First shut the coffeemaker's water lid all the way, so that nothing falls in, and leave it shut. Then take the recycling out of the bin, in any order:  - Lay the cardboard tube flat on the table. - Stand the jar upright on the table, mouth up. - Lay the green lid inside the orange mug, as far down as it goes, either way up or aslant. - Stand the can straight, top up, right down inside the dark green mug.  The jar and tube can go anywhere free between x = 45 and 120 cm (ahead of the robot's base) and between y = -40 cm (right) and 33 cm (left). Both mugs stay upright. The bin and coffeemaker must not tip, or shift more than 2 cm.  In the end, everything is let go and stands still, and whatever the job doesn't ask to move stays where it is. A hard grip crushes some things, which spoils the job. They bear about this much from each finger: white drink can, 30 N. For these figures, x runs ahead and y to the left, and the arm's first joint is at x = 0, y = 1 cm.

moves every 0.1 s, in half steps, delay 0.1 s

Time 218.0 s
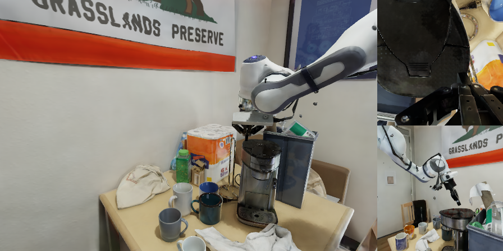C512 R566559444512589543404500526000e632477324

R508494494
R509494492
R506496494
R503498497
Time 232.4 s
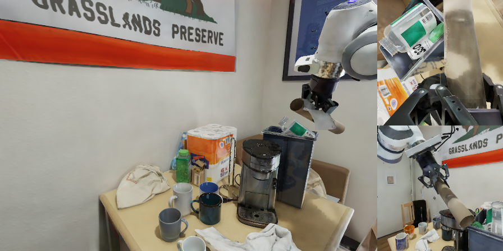C512 R614531415518585549516546413047e662466279

R525594466488472458490
R522598471487474460490
R517598478487476462490
R514600483489476463490
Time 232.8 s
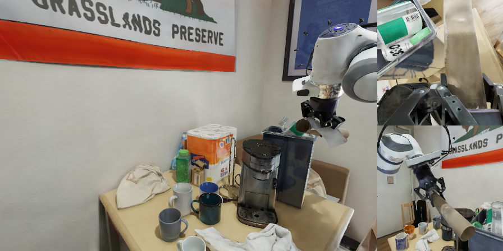C512 R618544410531583546536535413047e661466281

R510600487490478465490
R510600488489478467490
R507600490490480472490
R507598492493482475490
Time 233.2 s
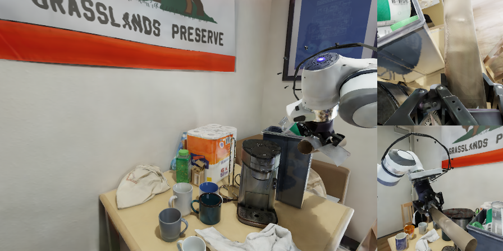C512 R620559409541579545550521416047e657465287

R506600494494486479490
R504600495497488482490
R501604498498490487490
R498606499499490489490
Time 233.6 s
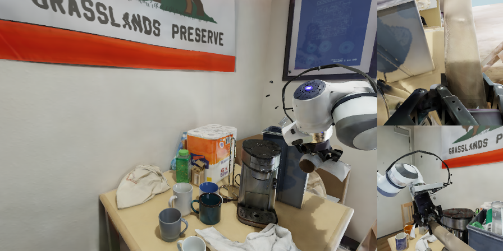C512 R622572408549575544558509419047e653465296

R494608500500492494490
R491608501501492498490
R491610501
R491608503501496503490
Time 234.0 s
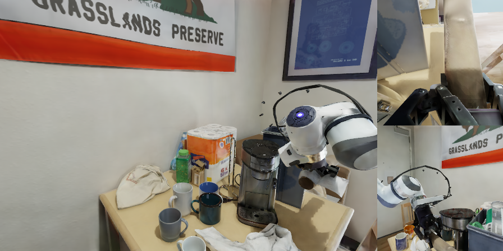C512 R623587409553572545562503421047e649467306

R491608503
R487608507502498507490
R484608512501498509490
R483610514501500509490
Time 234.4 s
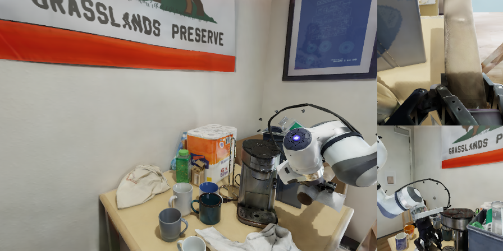C512 R623601409554571545563502422047e644471316

R483610516501500509490
R482612517501500509490
R479612519501498509490
R478610518501498509490
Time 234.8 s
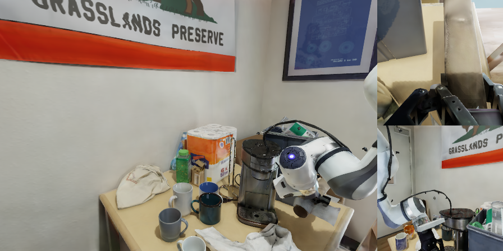C512 R622615411553572545563502422047e640477327

R479582512502500507490
R477574512502500507490
R476564511502498507490
R472560514502496507490
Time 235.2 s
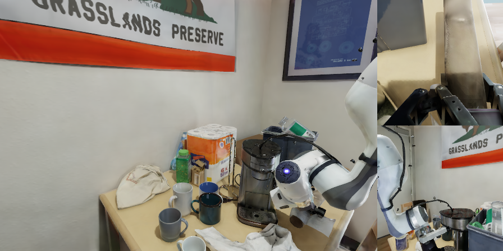C512 R622627413554572544561502421047e636483337

R476550509502496507490
R479546508502496507490
R482542503502496507490
R485538500502498507490
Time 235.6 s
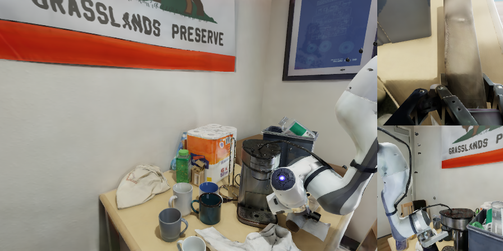C512 R620634415553572544562502422047e633488341

R486532498502498507490
R487530496502498507490
R487528496502498507490
R489530495502498507490
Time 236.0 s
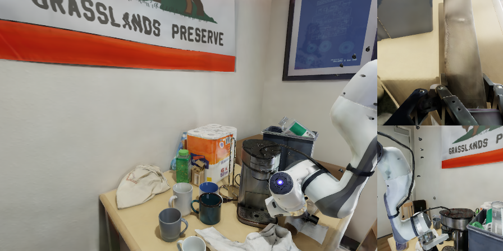C512 R619637415553572544562502422047e632491343

R489528495502498507490
R492522493502498507490
R490516493502496507490
R490512493502496507490
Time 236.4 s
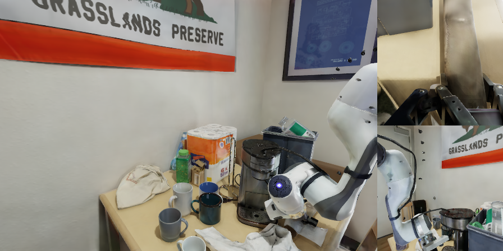C512 R619640416554572544562502421047e631492345

R490510493502498507490
R490508493502498507490
R494506492503498505490
R499504491
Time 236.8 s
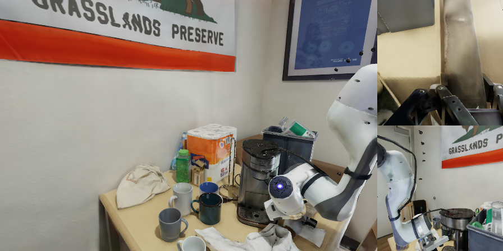C512 R618641416552573545563504422047e630493345

R501504490
R501502490
R501502490
R502500494
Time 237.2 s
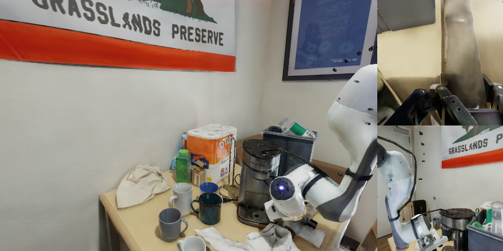C512 R618641415551573546563505422047e630493344

R503498497
R502496501
R501494503
R501494503
R501494503
R501494503
R501494503
R501494503
R501496503
R502496501
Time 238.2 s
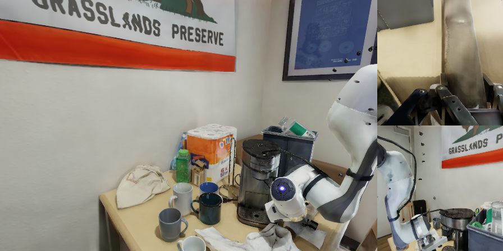C512 R618641415551573546563505422047e630493344

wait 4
R502504501
R502506501
R500506500500500500517
R500506500500500500517
